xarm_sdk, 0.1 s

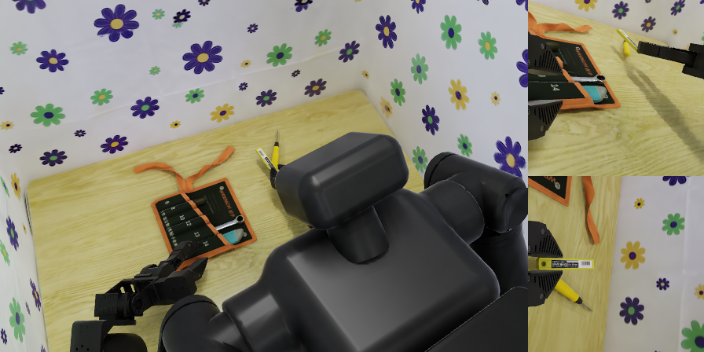R 429 -156 66, 90 -3 -43, -3 -100 0, 14. L 335 119 60, 41 -75 -52, -70 10 -71, 28. Camera -203 281 1108, 50 -31 -81, -53 -85 0
right.set_servo_cartesian([428.6, -155.6, 66.4, 179.7, -64.5, -1.4])
right.set_gripper_position(114)
left.set_servo_cartesian([334.8, 118.8, 59.7, -126.3, -28.6, -131.7])
left.set_gripper_position(223)

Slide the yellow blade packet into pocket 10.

right.set_servo_cartesian([430.7, -155.6, 67.8, 179.8, -64.7, -1.4])
right.set_gripper_position(0)
left.set_servo_cartesian([334.7, 118.7, 59.6, -126.3, -28.6, -131.7])
left.set_gripper_position(234)
